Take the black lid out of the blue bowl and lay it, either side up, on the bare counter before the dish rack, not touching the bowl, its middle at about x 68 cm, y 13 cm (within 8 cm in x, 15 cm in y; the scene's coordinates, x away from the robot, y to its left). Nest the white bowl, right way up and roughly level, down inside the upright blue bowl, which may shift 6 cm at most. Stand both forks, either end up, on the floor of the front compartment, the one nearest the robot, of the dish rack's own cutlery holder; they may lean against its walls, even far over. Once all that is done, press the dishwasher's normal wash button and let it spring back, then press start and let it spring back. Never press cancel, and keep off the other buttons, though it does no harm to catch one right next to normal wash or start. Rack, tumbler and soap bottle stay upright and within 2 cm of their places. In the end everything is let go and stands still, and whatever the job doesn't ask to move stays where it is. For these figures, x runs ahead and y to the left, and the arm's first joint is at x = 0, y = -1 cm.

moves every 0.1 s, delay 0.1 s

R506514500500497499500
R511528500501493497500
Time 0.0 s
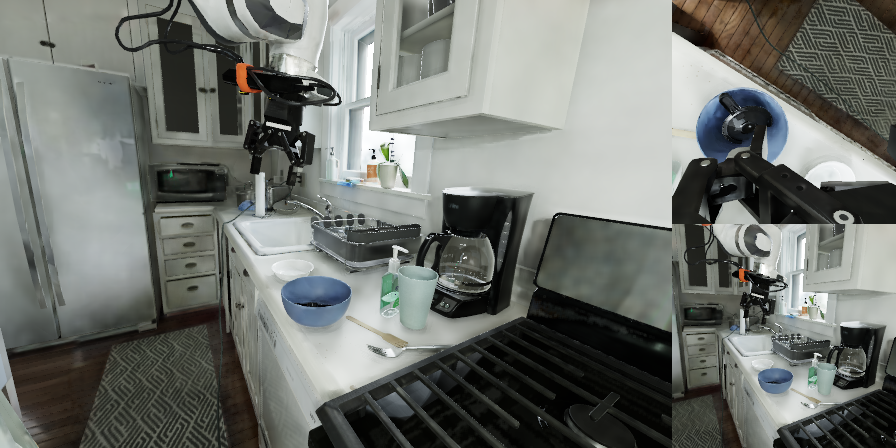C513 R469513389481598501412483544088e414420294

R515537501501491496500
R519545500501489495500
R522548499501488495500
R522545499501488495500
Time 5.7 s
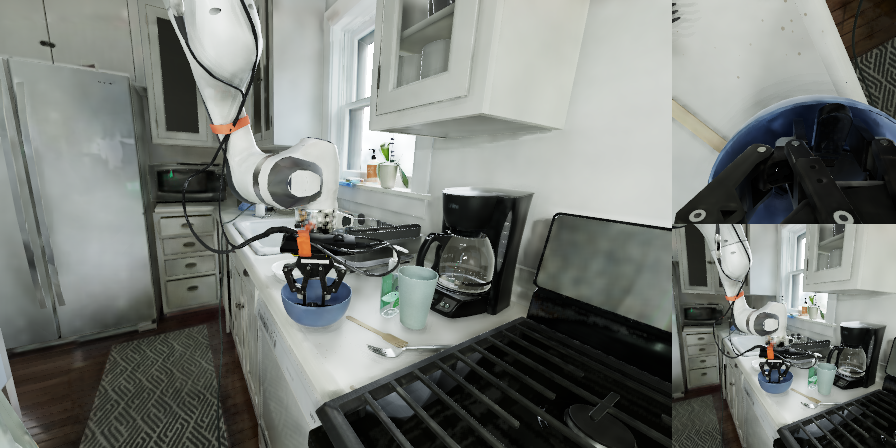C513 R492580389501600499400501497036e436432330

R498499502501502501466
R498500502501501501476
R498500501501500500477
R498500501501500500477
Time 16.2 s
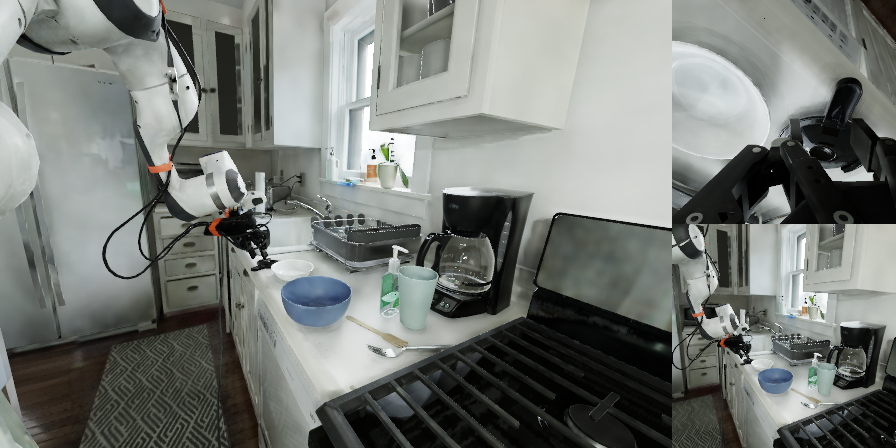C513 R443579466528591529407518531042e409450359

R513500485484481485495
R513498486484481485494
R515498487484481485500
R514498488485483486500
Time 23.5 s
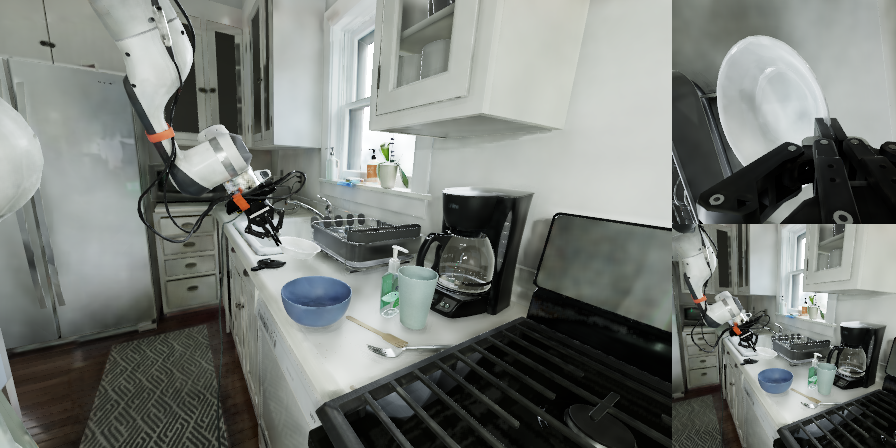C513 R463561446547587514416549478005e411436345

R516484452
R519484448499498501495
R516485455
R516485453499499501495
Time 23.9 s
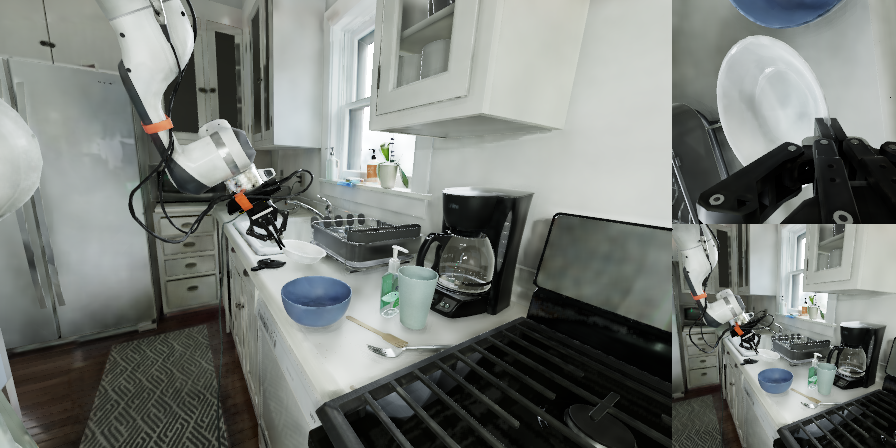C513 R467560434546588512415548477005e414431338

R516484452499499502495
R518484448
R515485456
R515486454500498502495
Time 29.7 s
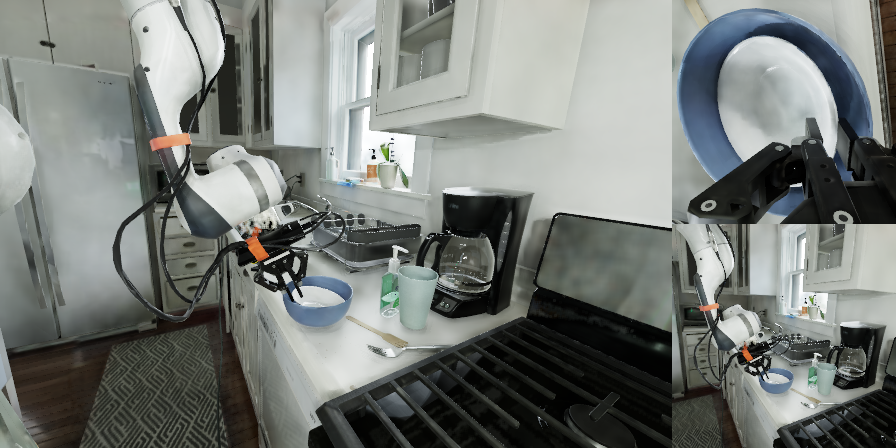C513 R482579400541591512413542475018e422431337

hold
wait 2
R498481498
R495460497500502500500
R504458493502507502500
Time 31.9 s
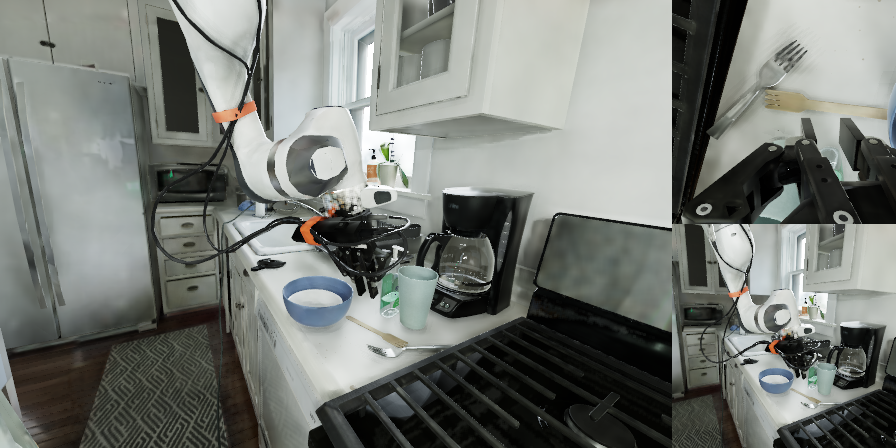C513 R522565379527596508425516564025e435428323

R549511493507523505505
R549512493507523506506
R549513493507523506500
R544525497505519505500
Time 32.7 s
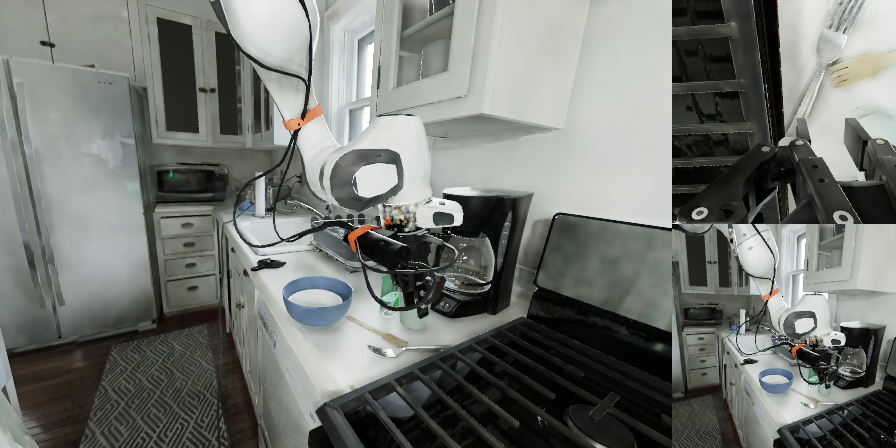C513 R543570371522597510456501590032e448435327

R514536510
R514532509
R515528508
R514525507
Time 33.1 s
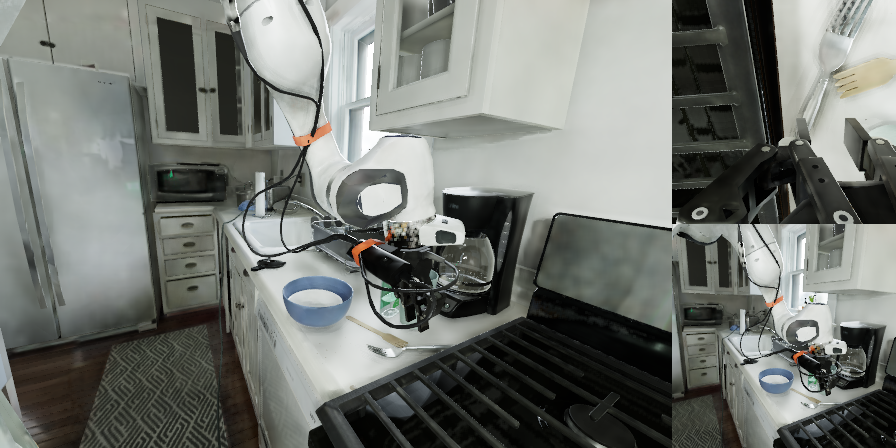C513 R544577372520598509457500591032e452439331

R514523507
R513521507
R512521507
R512521507
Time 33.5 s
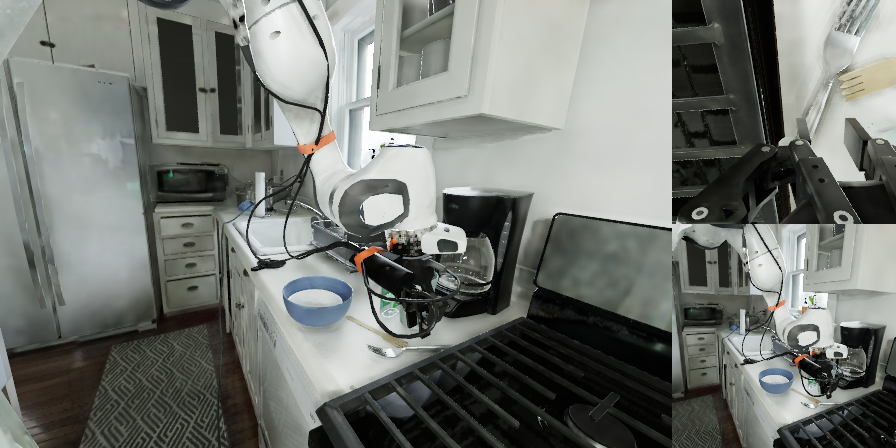C513 R546580372520598509458500591032e454441332

R511520507
R511518506
R510516506
R509514506
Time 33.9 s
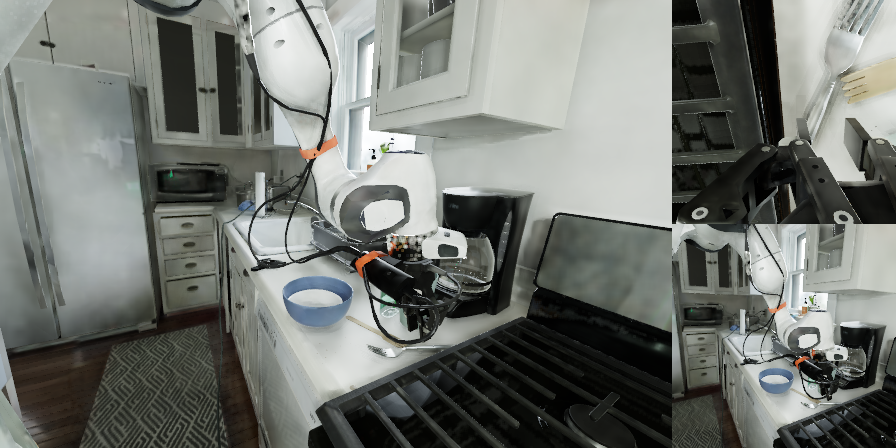C513 R546582373520598509457501591032e455443333

R509513506
R509512505
R508512504
R506509502
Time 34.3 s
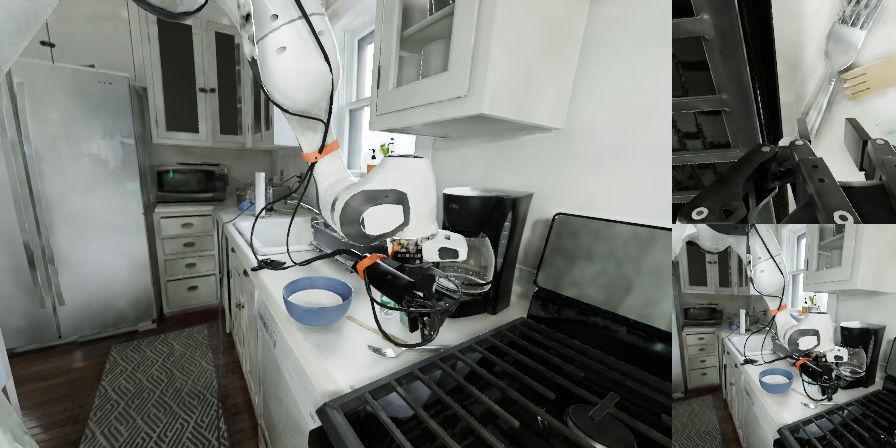C513 R547584373521597510457500590032e456444333

R503505502
hold
R500497501
R499496500
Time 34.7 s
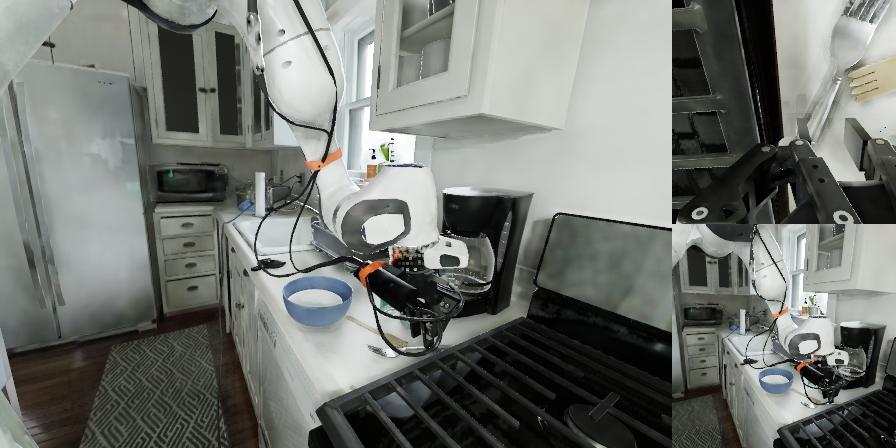C513 R549586374522597510457501590032e458446335

R498497499
R497497499
R497498498
R497498498
R497498498
R497498498
R497498498
R497498498
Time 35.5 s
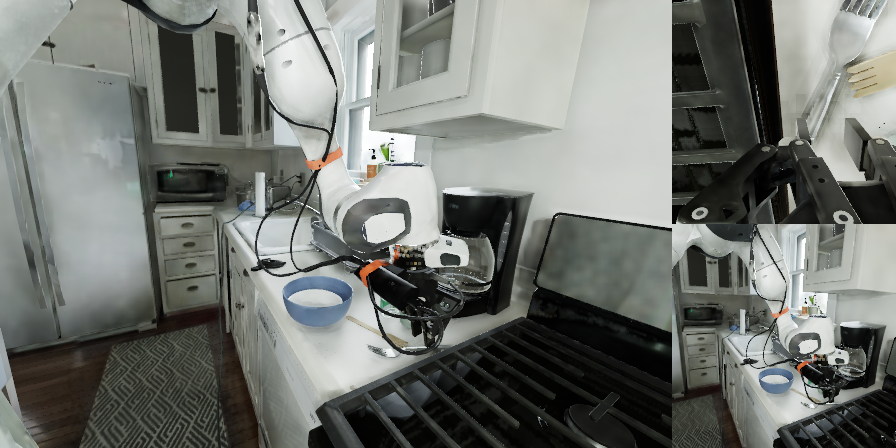C513 R549586374522597510457501590032e458446335

R497499498
R497499498
R498500499
hold
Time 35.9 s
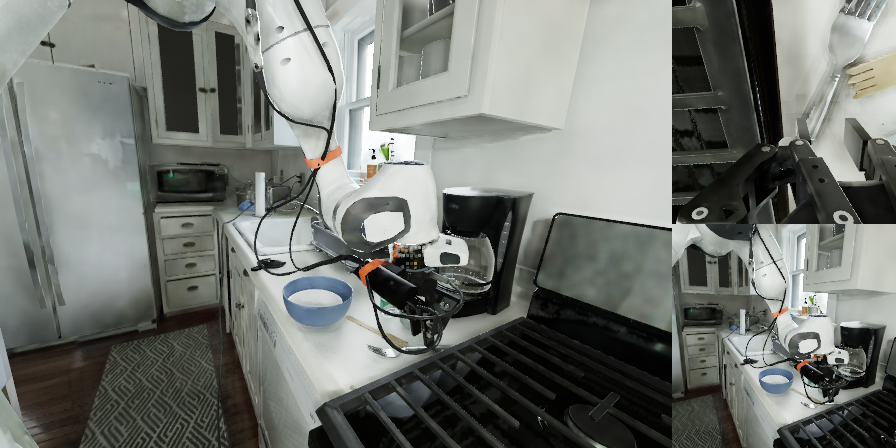C513 R549585374522597510457500590032e458446334

hold
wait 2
R502505500500498500500
R503509499500497500500
R504511499500497501500
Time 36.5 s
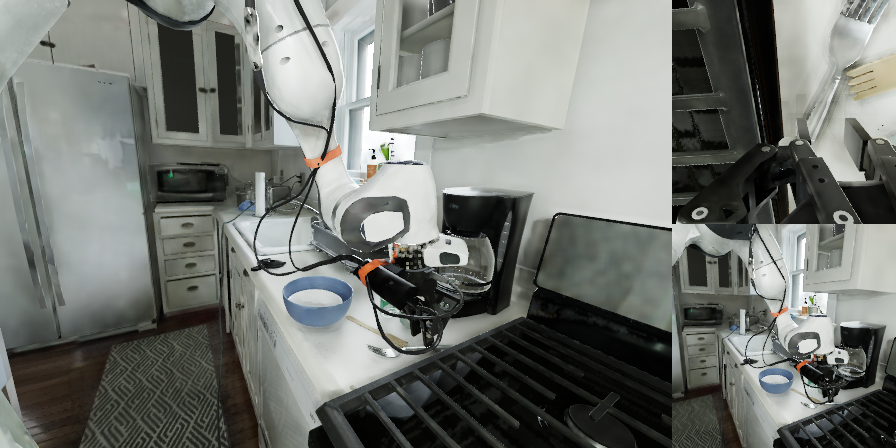C513 R548585374522597510456501590032e458446334

R505513499
R506515500500498500500
R505514502
R506513504
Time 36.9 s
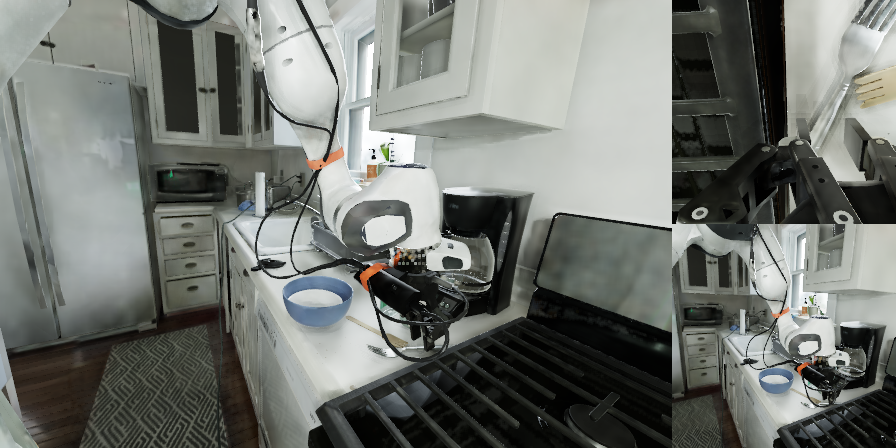C513 R548587372520597510454500589032e459446333

R507512505
R508511505
R509511505
R510511505
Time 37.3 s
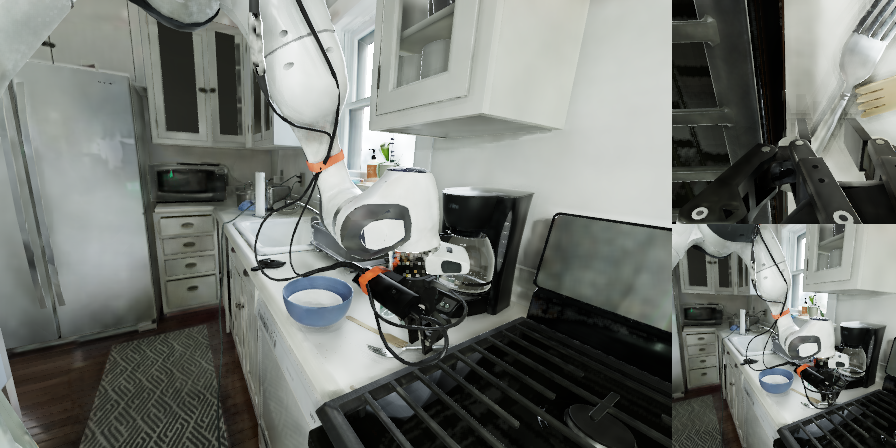C513 R547589372519598510453500588032e459447333

R510511505
R511512505
R511511506
R511509506
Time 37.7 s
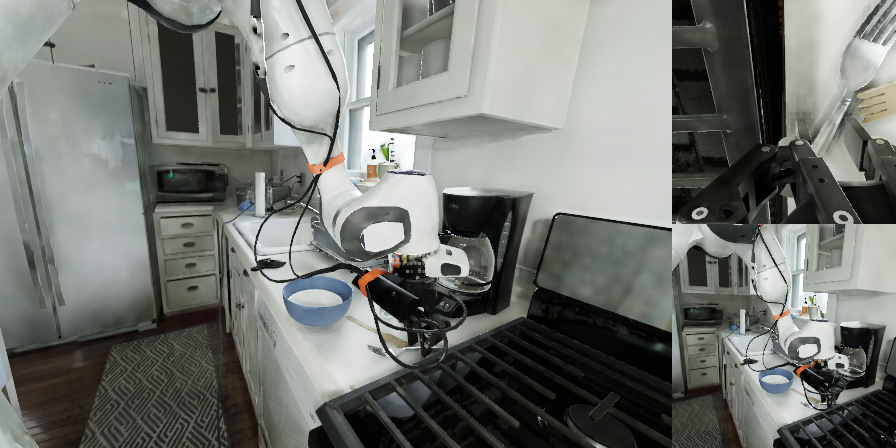C513 R547590372519598510453500588032e460447333

R511508506
R511507506
R511507506
R510507505
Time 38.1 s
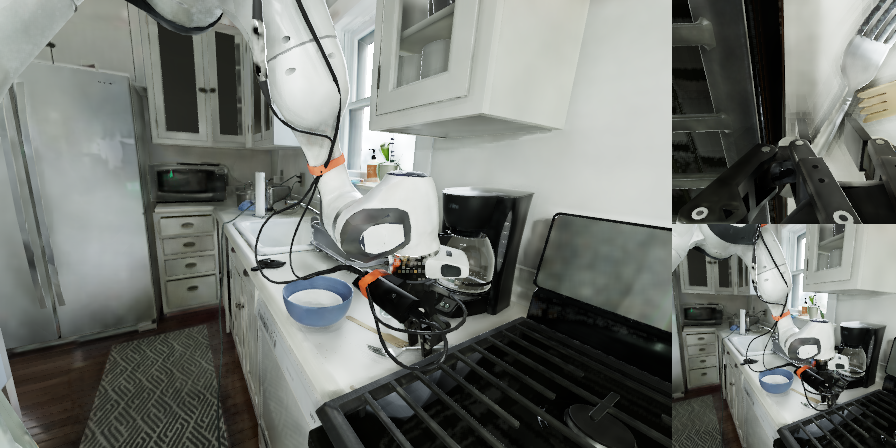C513 R548590372520598510453500588032e460448334

R507506503
R504504501
R501503500
R499503499
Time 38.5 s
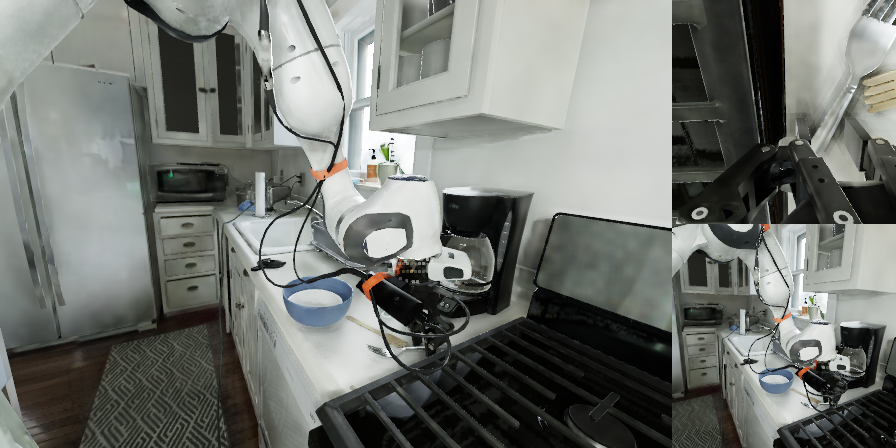C513 R550591374521597511454500589032e462450335

R498503499
R498503499
R498503499
R498503499
R498503499
R498503499
R498503499
R498503499
R498502499
R498501499
R498501499500500501467
R498501499500500501467
R498501498500500501470
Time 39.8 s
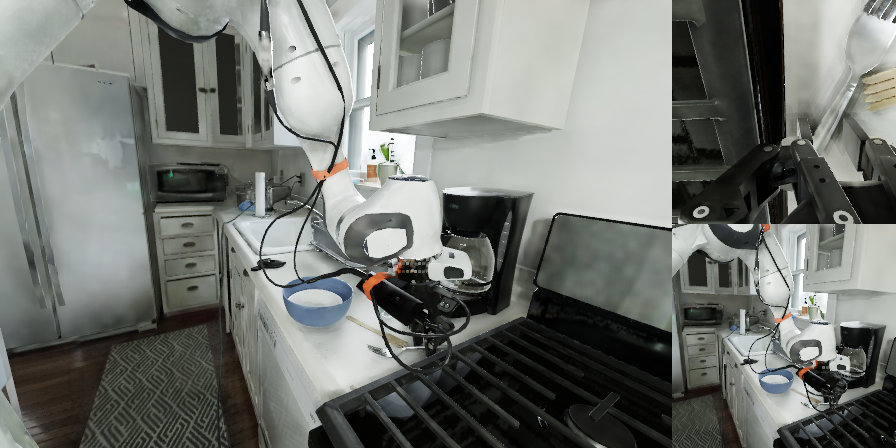C513 R550591374522597511454500589025e462450335

R498500496500500501480
R498500495499500501487
R498500495499500501487
R498500495499500501487
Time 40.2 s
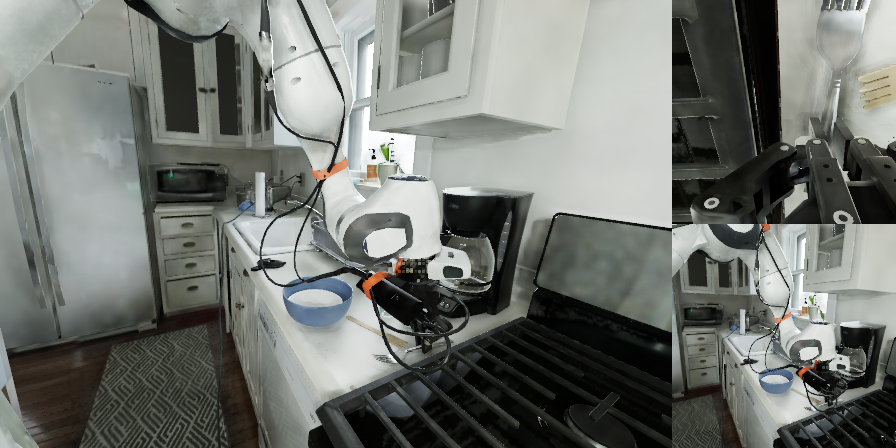C513 R550591375522597512453500588012e462449334

R498500495
R498500495
R498500495
R498500495
R498500495
R498500495
R498500495
R498500495
R498500495
R498500495
R498500495
R498500495
R498500495
R498500495
R498500495
R498500495
R498500495
R496477493
R494454492
R492431491
R488411494
R484425499
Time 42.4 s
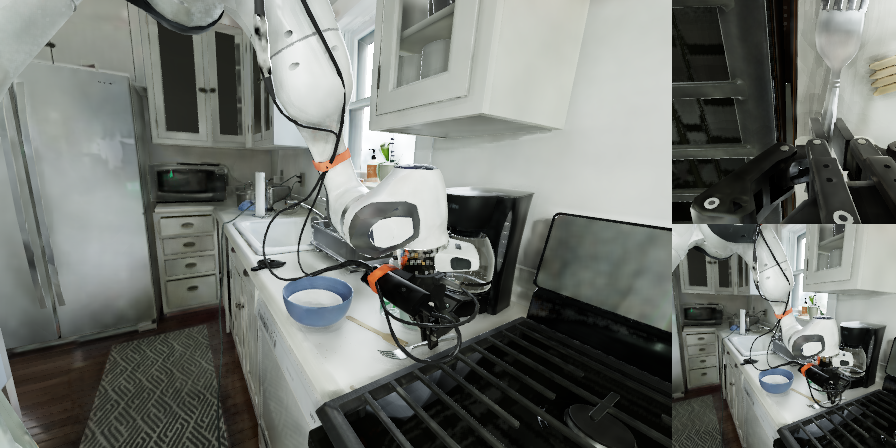C513 R552584372522597510453501588012e459446333

R479423498
R477425497
R478419495
R479412494
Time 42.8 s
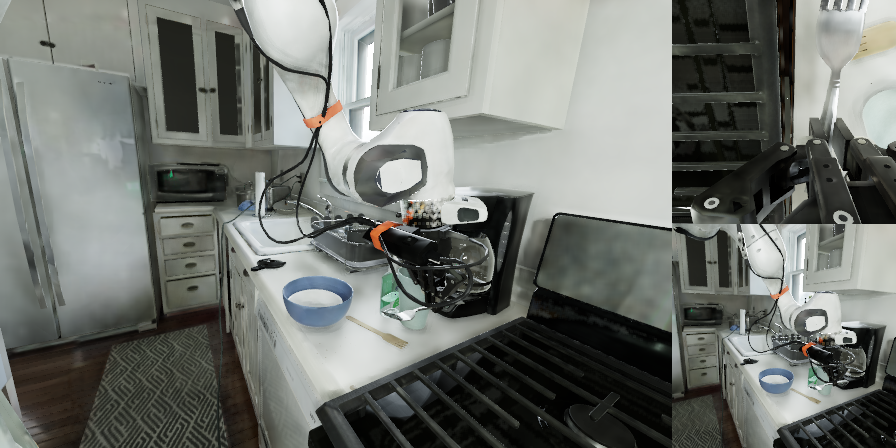C513 R551564371521597511452501588012e450436326

R480431496
R478435499
R476439503501501500490
R472445517502501498490
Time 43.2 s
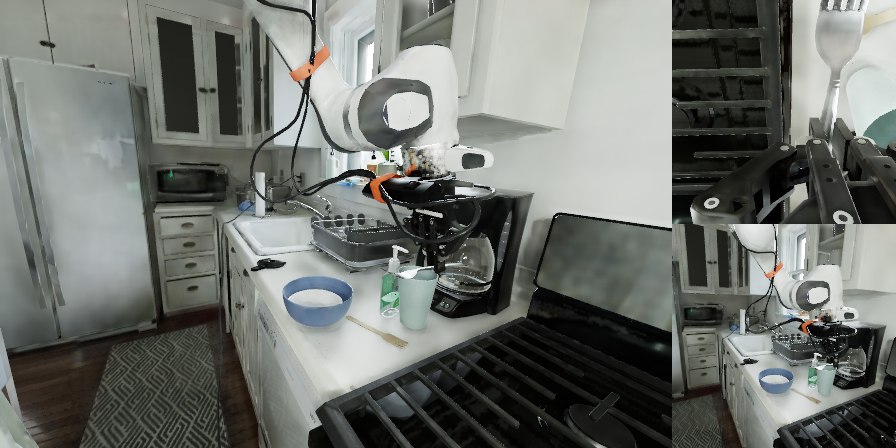C513 R549545371521597511452501588012e441429318

R467449529503500497490
R464463538503500497490
R462475542503500497490
R463484543503500497490
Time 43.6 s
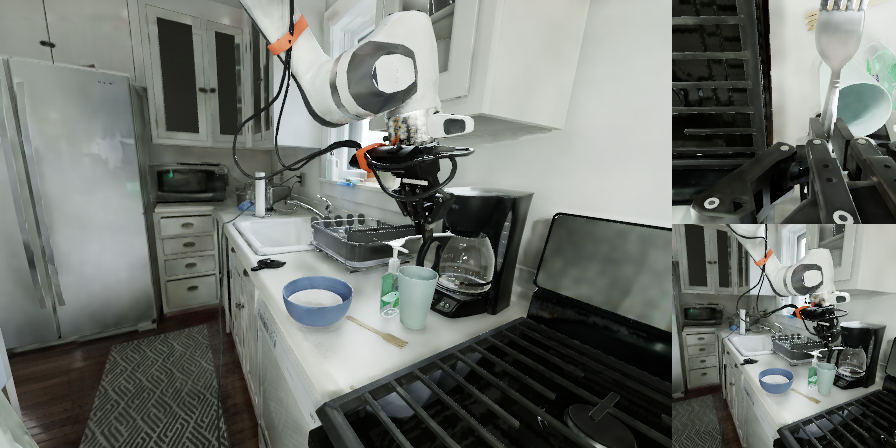C513 R544533379524596513451500587012e435425314

R472489531502500497490
R476489531503500496490
R477487534504500495490
R475486540505500494490
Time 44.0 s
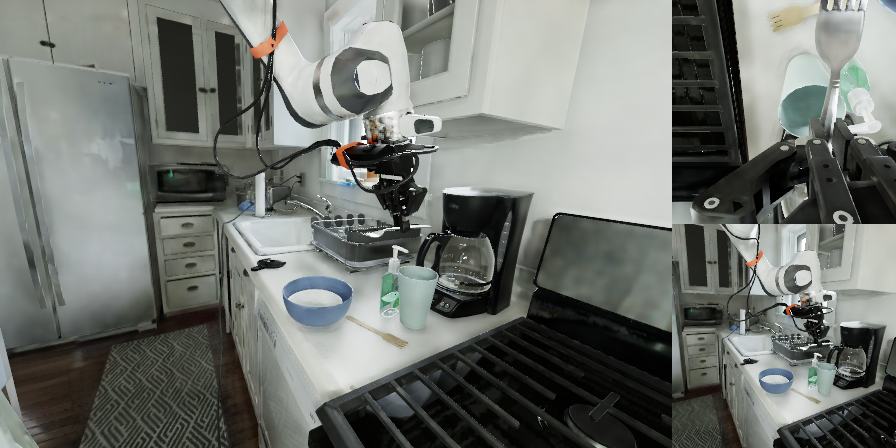C513 R536533389525596514450500586013e433425315

R478487533504500495490
R477487535504500495490
R477488537504500494490
R476488542505500494490
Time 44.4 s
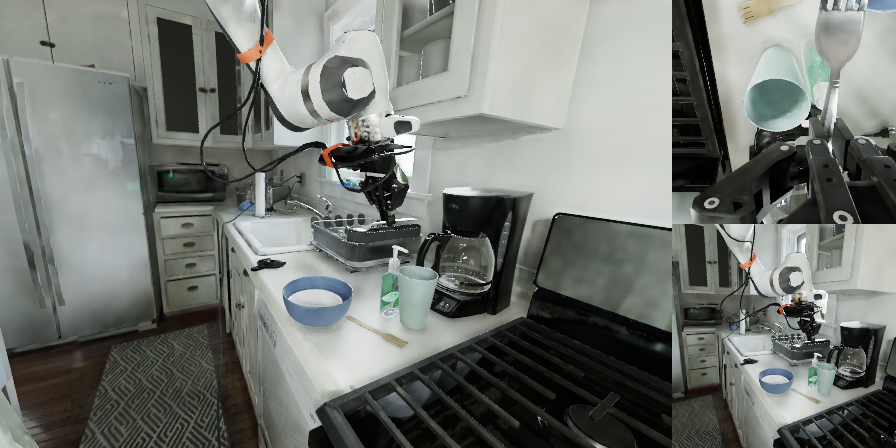C513 R531531399528594517448500586013e432425316

R479489535504500495490
R479490536504500495490
R480490539504500495490
R479489545505500494490
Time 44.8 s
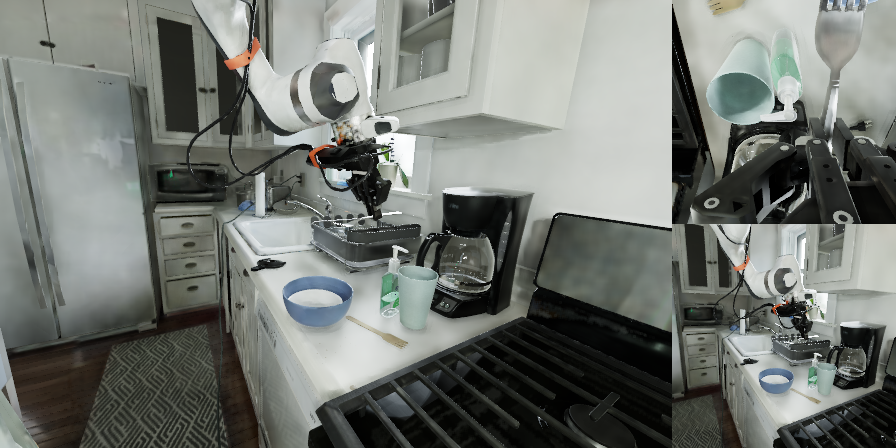C513 R525531409531593519447500585013e431425318

R483489538504500495490
R483488540504500495490
R483487543505500494490
R482486548505499494490
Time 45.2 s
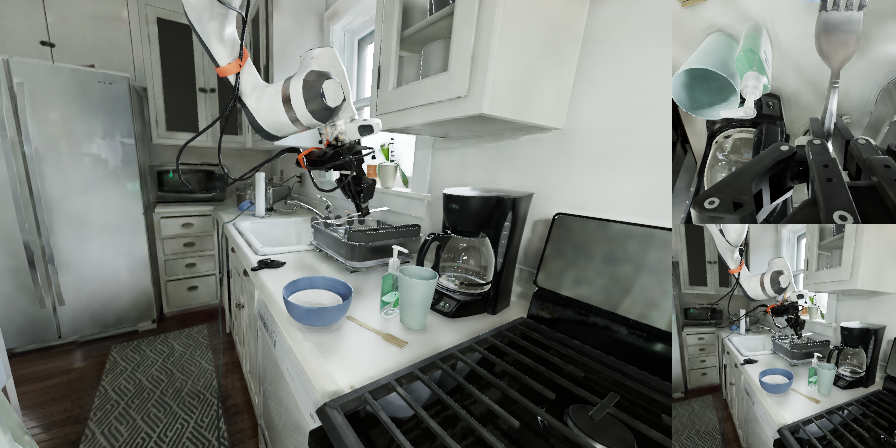C513 R519530419534592522446500584013e430426321

R485488540505500495490
R484488542504500495490
R483488544505500495490
R481487550505499494490
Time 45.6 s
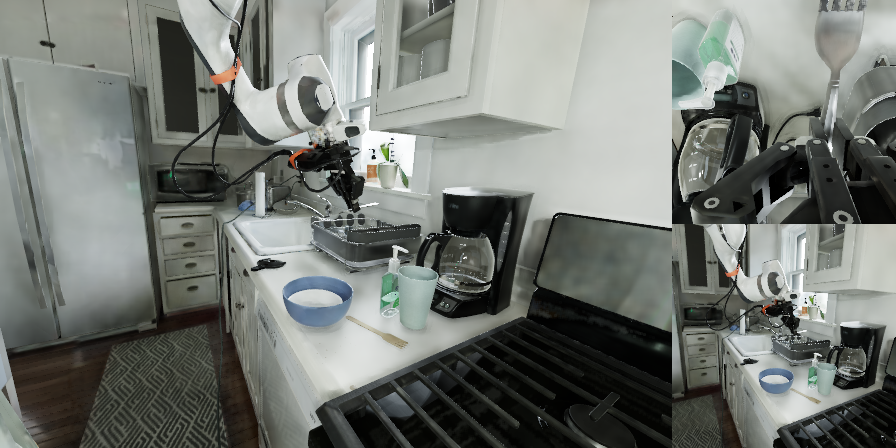C513 R514530429537590524445500583012e429427324

R484487542505500495490
R483488543505500495490
R483487545505500495490
R482486547505499494490
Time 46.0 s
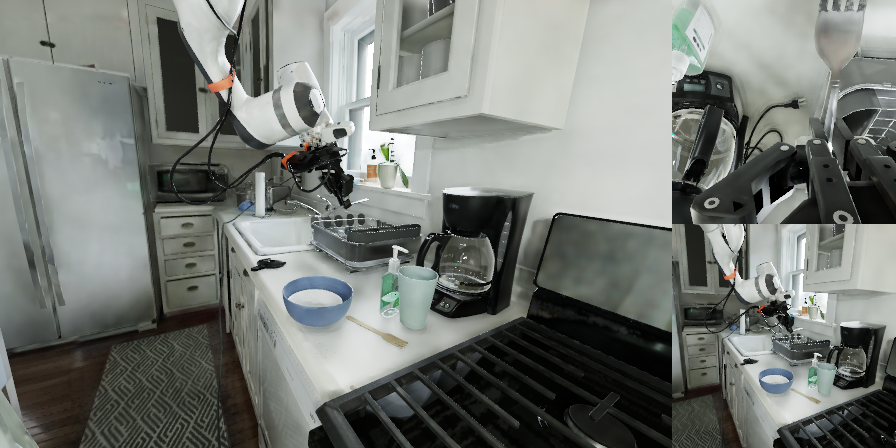C513 R509529439540588527443501582012e429429329

R484487542505499495490
R485487539505500495490
R488487534505500496490
R489487531504500496490
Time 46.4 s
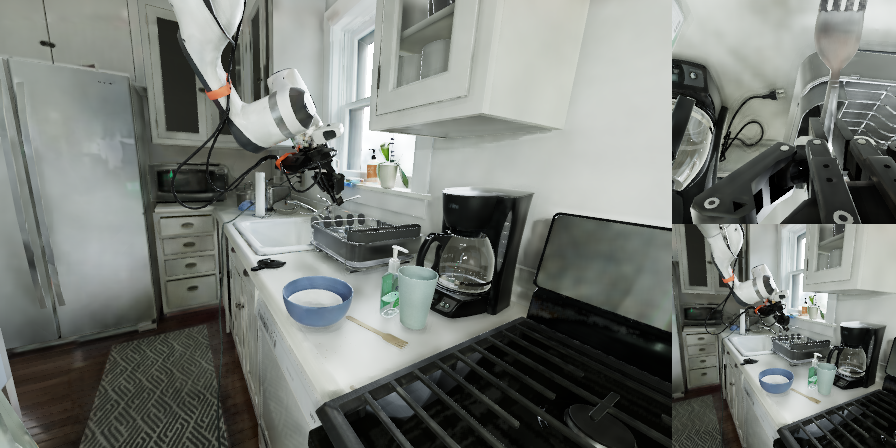C513 R504529449542586529442501581012e428431333

R491487528504500496490
R492487525504500496490
R493487522504501497490
R493487519504501497490
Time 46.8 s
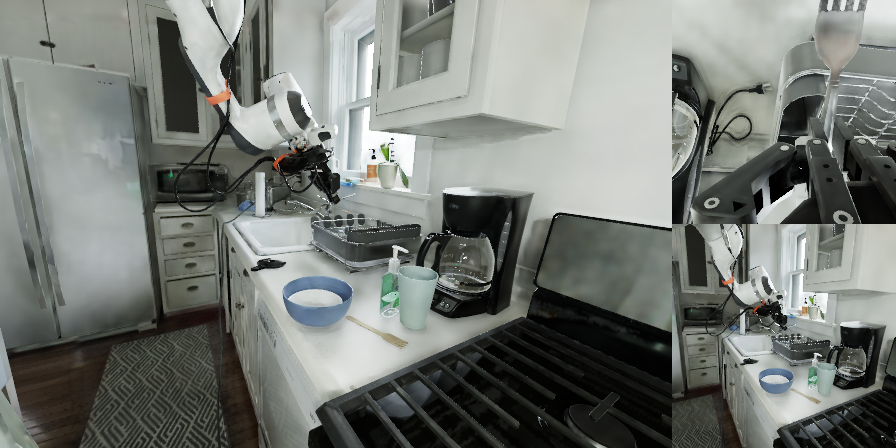C513 R502529455543585531441501581012e428432336

R494486517503501497490
R494486516503501497490
R494486516503501497490
R494487515503501497490
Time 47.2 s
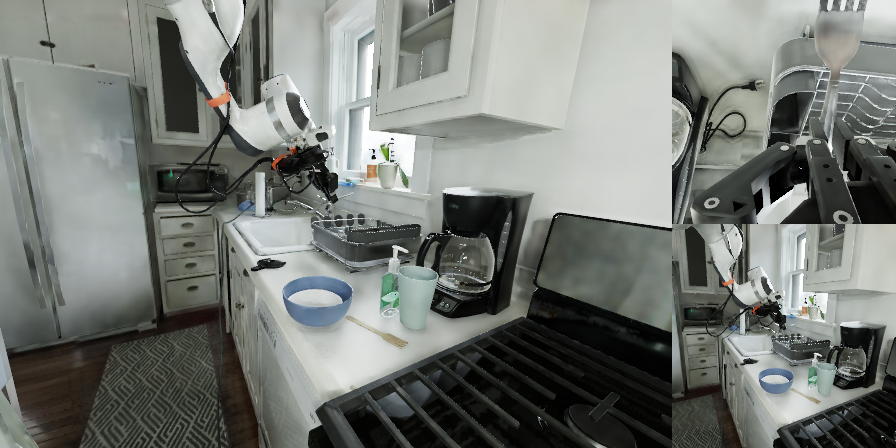C513 R501529458544584531441501581012e428433338

R495487512503501498490
R497487510502501498490
R498487508502501498490
R498487507502501498490
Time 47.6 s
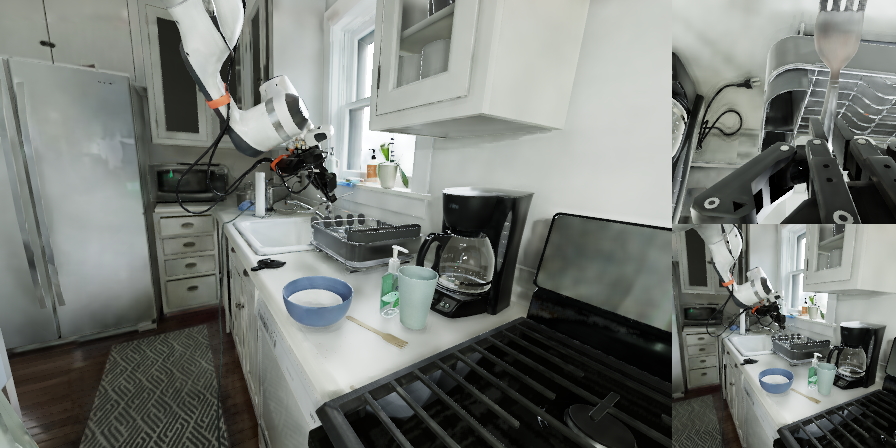C513 R500529460544584532441501581012e428434339

R497487506502501498490
R497487506502501498490
R497489505
R498492502
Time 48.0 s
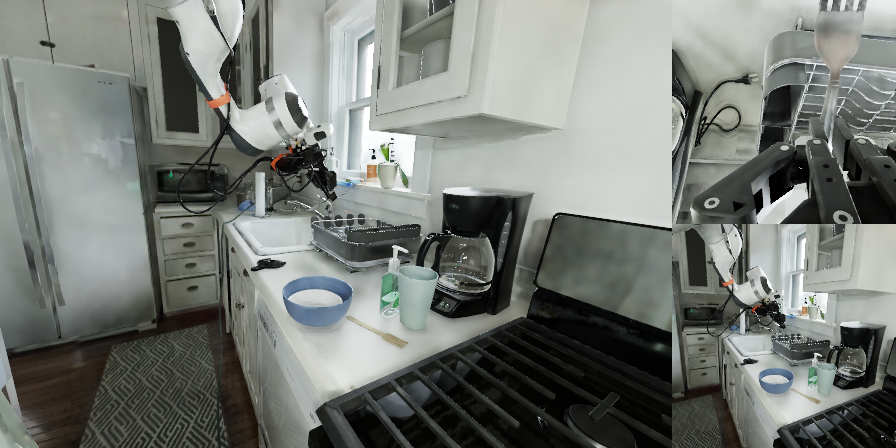C513 R500527461545583533441500581012e427434339

R499495499
R500498497
R500499497
R499499497
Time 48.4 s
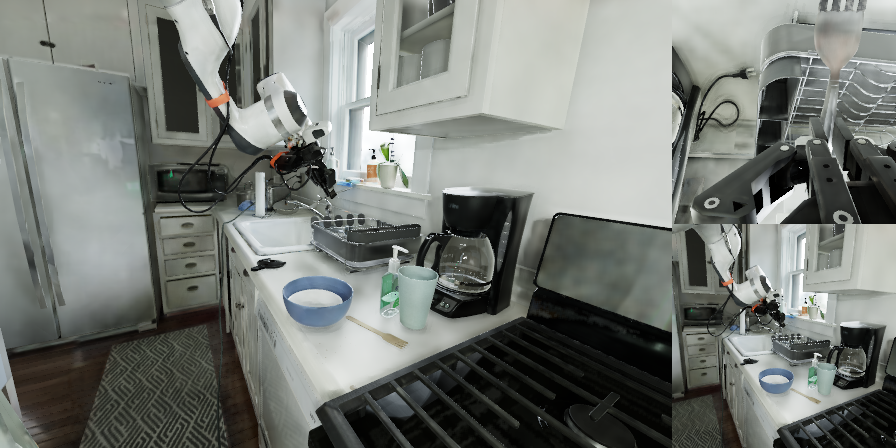C513 R500526462546582534441500581012e427434339

R499499497
R498500497
R498500497
R498501498
R498501498
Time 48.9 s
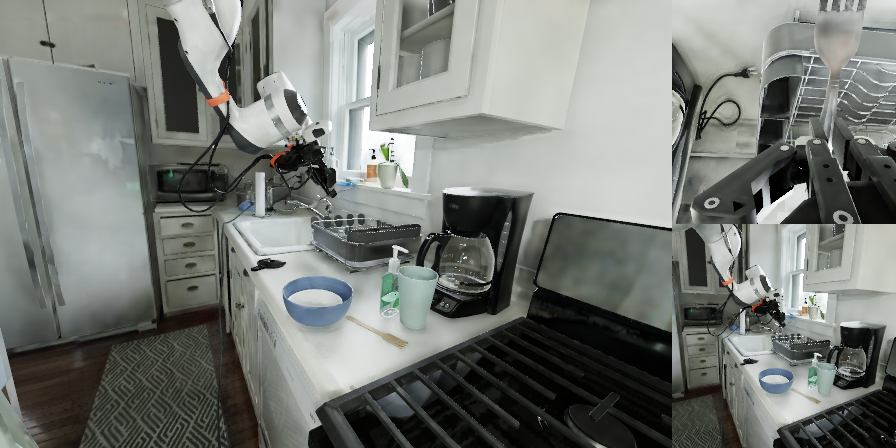C513 R500525462546582533442500581012e427433339

R498501498
R498501498
R499501499
hold
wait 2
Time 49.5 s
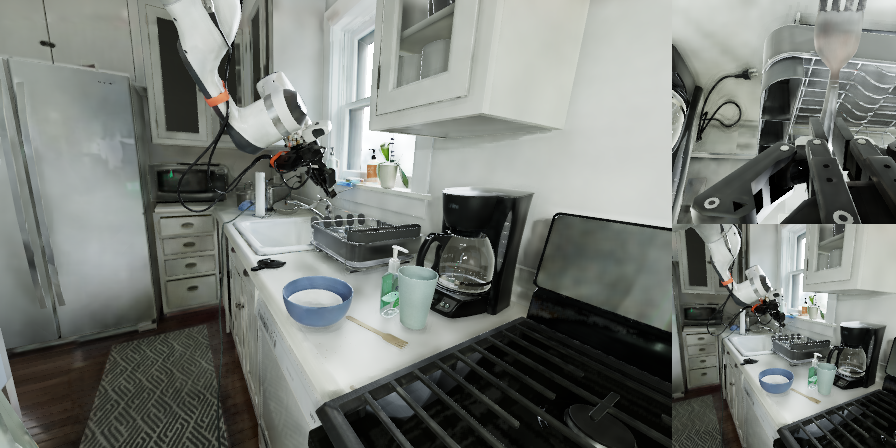C513 R499525461546582533442500581012e427433339

hold
R514499504503503496490
R529498509505507491490
R538498512506509488490
R545499519508510486490
R549500527509509485490
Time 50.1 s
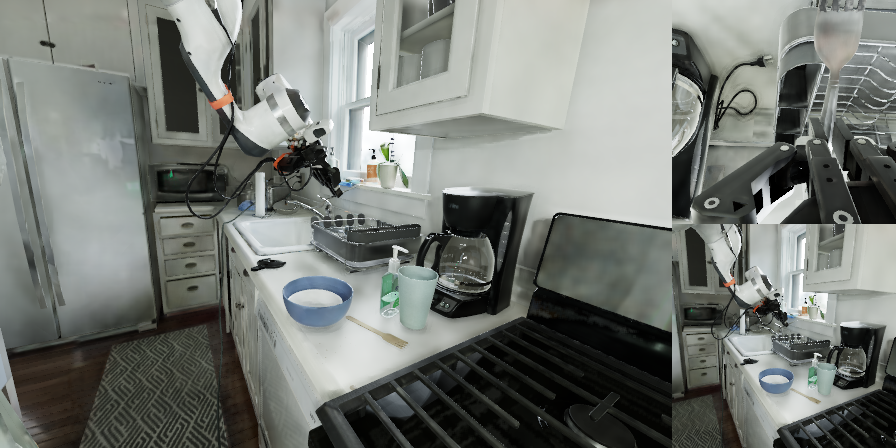C513 R506524459554578531448503585012e426434340

R548501530509508485490
R549501532509508484490
R550500533509509483490
R547499533508508484490
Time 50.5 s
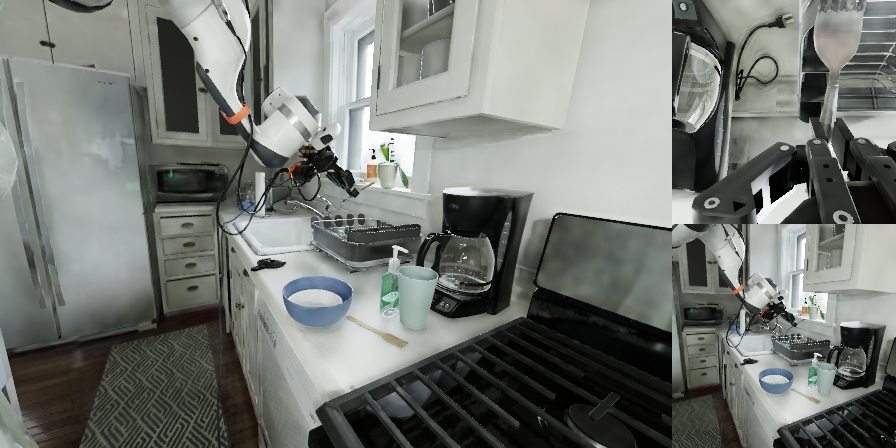C513 R519524462567568529458503591012e426439347

R548499535509508483490
R549498535508508482490
R546499534508507483490
R547500534507507482490
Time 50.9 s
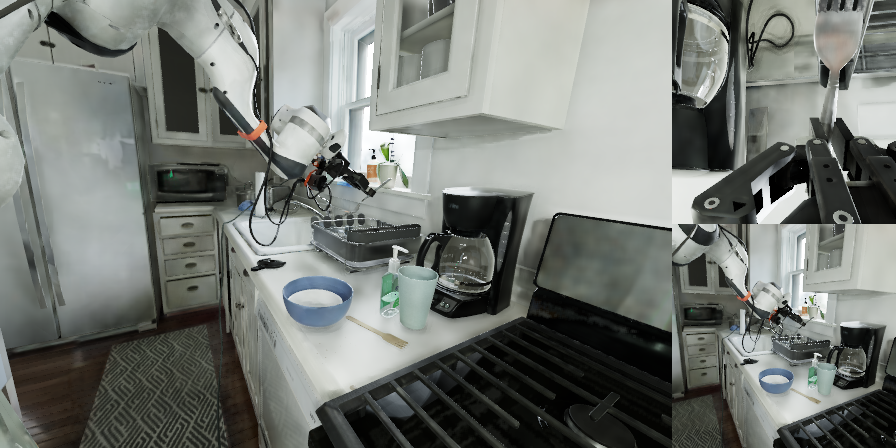C513 R532523466579556525469501595012e426448356

R548500533507508481490
R541500531506507483490
R526509528504504486490
R512519524503502490490
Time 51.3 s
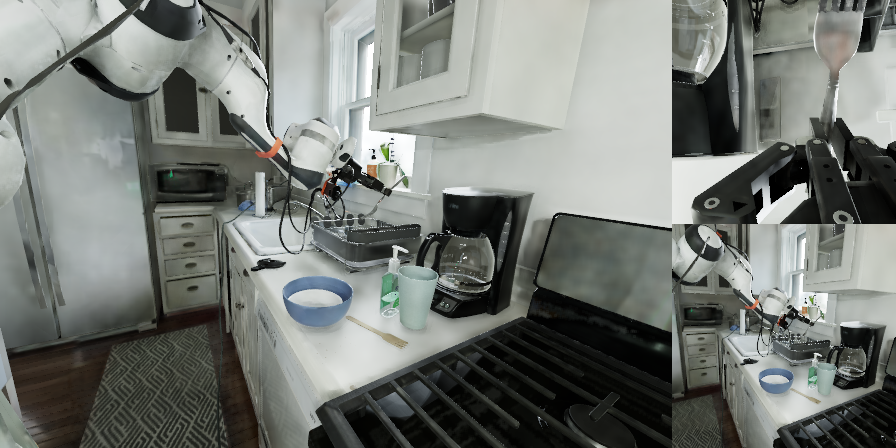C513 R545522469588543520479498598012e427459364

R502527519501500493490
R496531514500499495490
R492534511500498495490
R488536510500498496490
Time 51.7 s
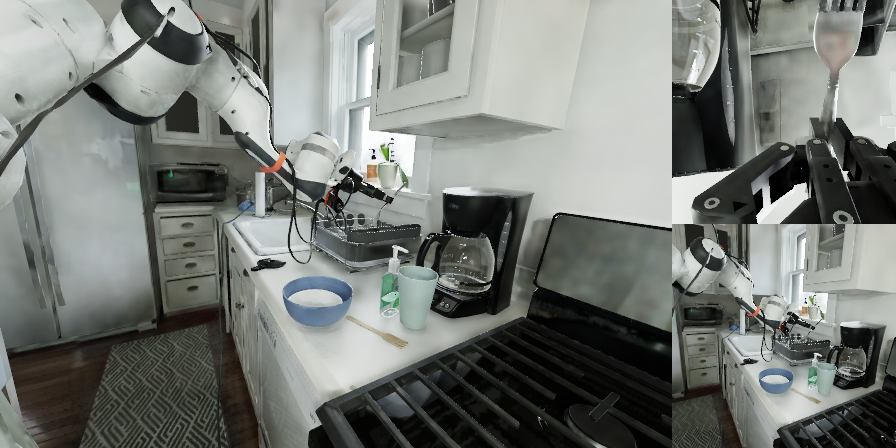C513 R546529471590539519481497598012e427467368

R486539508500498497490
R485540507499498498490
R486537505499497498490
R490527505499497498490
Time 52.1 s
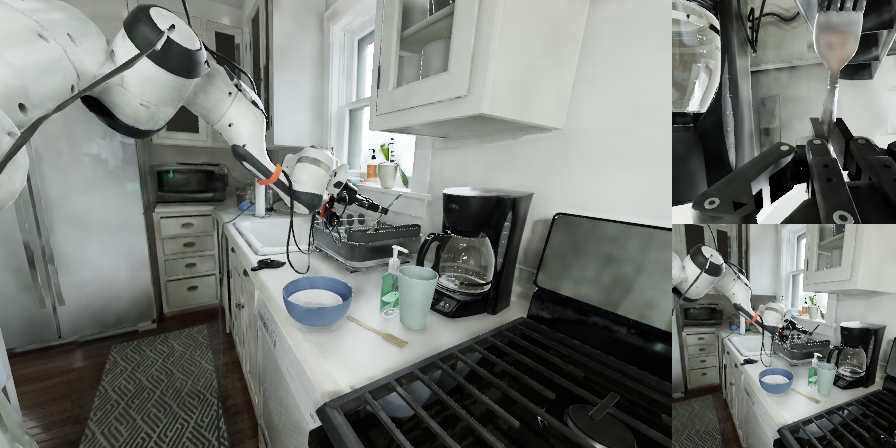C513 R543539472591537518482497598012e424471371

R491523504499497499490
R492520505499497499490
R492520505499497499490
R492519505500497499490
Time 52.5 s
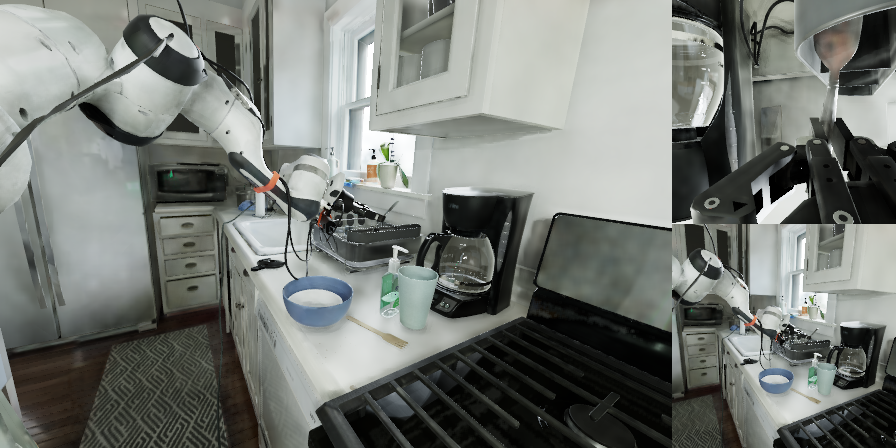C513 R542544471591537518482497598012e422474372

R492519505500497499490
R492519505499496500490
R493517506499496500490
R493517506499496500490
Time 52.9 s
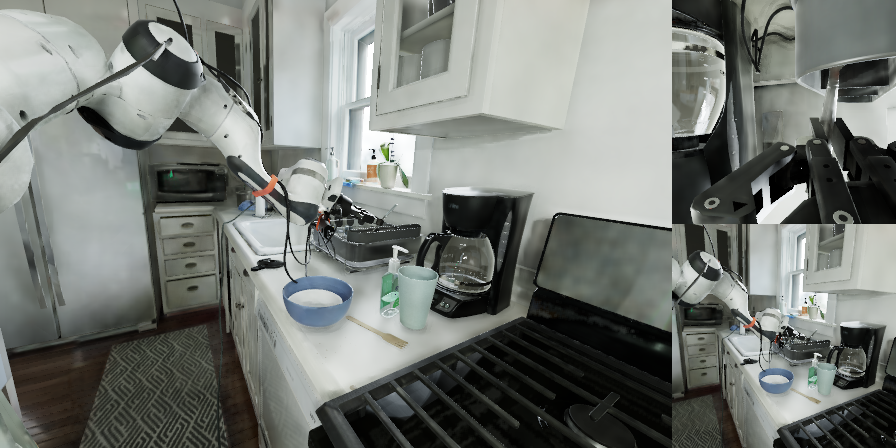C513 R540547471592536518482497598012e421475373

R493516506499496500490
R494515506499496500490
R495513506499496500490
R495511506499496500490
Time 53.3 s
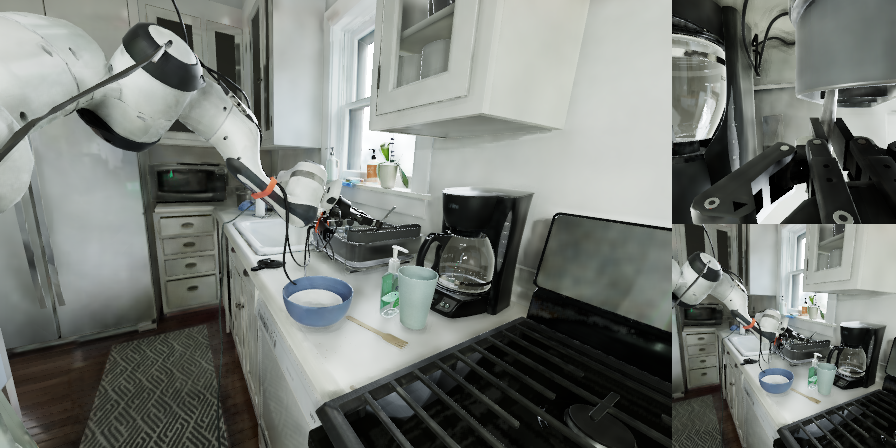C513 R540548471592536518482497598012e421476373

R496510506499496500490
R496510506499496500490
R496509505
R497507504
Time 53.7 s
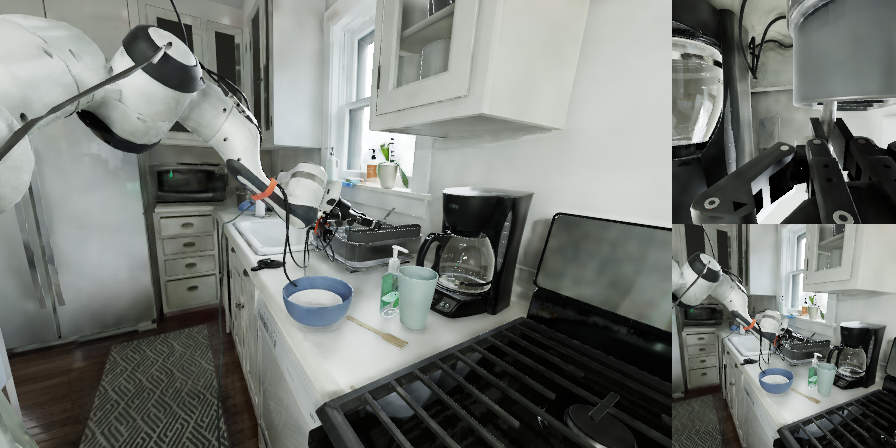C513 R539550472591536519480498598012e421477373

R498503503
R499500502
R499500502
hold
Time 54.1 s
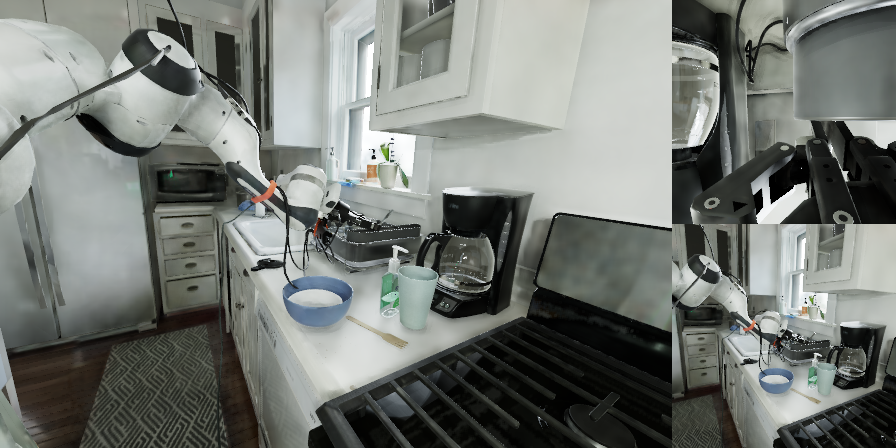C513 R539551472591536520479498598012e420478374

hold
hold
R500500501500500500515
R500500501500500500515
R500500501500500500515
